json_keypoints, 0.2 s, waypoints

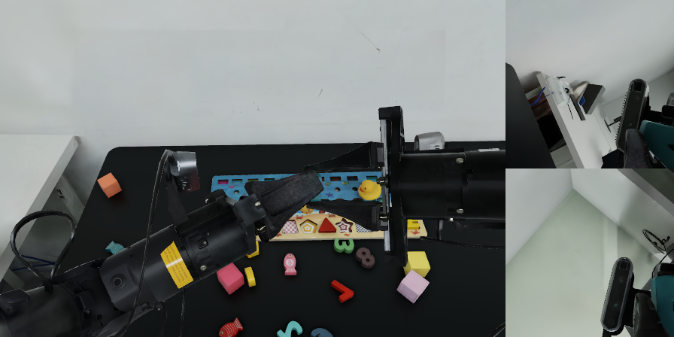R 260 -22 356, 31 89 -33, -76 2 -65, 28. L 261 -2 354, 45 -89 9, -43 -13 89, 37. Camera 26 40 642, 68 2 -73, -3 -100 -5
{"right": {"points": [222.6, -128.6, 395.5, 278.1, -22.3, 371.4, 242.1, -21.3, 340.2]}, "left": {"points": [206.3, 104.4, 342.7, 248.3, -5.6, 379.3, 272.9, 1.6, 328.6]}}

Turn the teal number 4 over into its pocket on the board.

{"right": {"points": [223.0, -127.9, 395.9, 267.7, -21.2, 362.5, 252.6, -20.8, 349.4]}, "left": {"points": [205.8, 105.2, 343.2, 255.4, -2.6, 364.0, 264.0, -0.2, 346.1]}}
